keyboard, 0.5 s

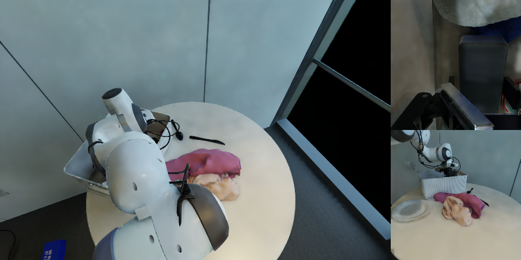R -218 724 461, 15 99 -1, -95 15 28, 62. Camera 768, 0 78 63, 100 0 0

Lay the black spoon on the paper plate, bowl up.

> a9 r74 w1
